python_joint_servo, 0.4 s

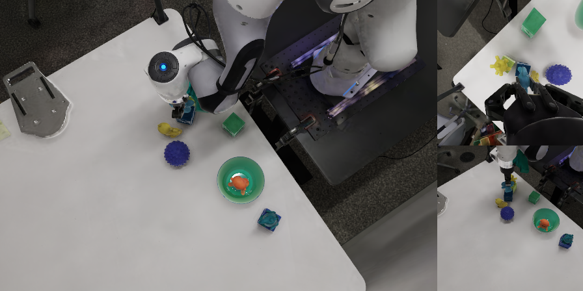R joints -23 21 0 -138 -15 156 31, 442 -193 153, -8 -8 -99, 62 77 -11, 30. Camera 548 164 1212, -11 -16 -98, -83 56 0
arm.servo_j([-0.404, 0.372, 0.007, -2.402, -0.261, 2.719, 0.533])
arm.gripper.move(0.030)

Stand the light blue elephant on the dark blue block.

arm.servo_j([-0.355, 0.423, -0.044, -2.427, -0.319, 2.835, 0.605])
arm.gripper.move(0.000)
